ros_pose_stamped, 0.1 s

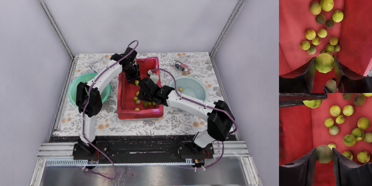R 277 5 165, 63 30 -72, 0 -92 -38, 32. L 377 29 165, 25 -36 -90, 1 -93 37, 34. Camera -167 17 956, 50 0 -86, -1 -100 -1
right_pose: {position: {x: 0.2769, y: 0.0054, z: 0.1648}, orientation: {x: -0.926, y: 0.064, z: -0.325, w: 0.183}}
right_gripper: {position: 0.0319}
left_pose: {position: {x: 0.3772, y: 0.0290, z: 0.1648}, orientation: {x: 0.974, y: 0.029, z: 0.122, w: 0.189}}
left_gripper: {position: 0.0343}

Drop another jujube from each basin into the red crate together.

right_pose: {position: {x: 0.2776, y: 0.0057, z: 0.1646}, orientation: {x: -0.925, y: 0.066, z: -0.327, w: 0.183}}
right_gripper: {position: 0.0192}
left_pose: {position: {x: 0.3781, y: 0.0276, z: 0.1665}, orientation: {x: 0.973, y: 0.029, z: 0.124, w: 0.191}}
left_gripper: {position: 0.0220}
